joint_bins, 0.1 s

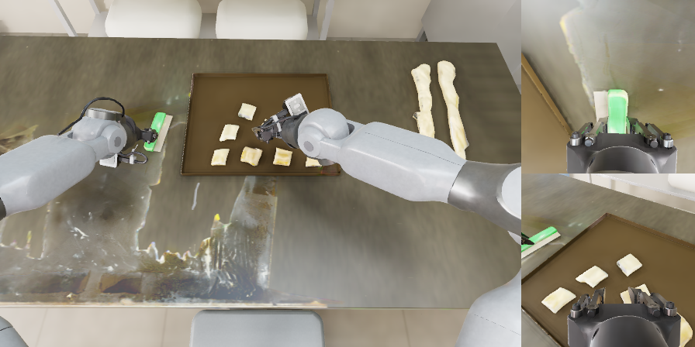R joints 47 61 -94 85 119 -22 12, 686 3 93, 56 42 -71, 60 -80 0, 39. L joints 130 48 -68 -75 57 -24 7, 704 325 21, 55 -10 -83, 17 98 0, 30. Camera 143 9 843, 47 -1 -88, 0 -100 1

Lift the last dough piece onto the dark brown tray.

128 128 128 128 128 128 128 113 128 128 128 128 128 128 128 0
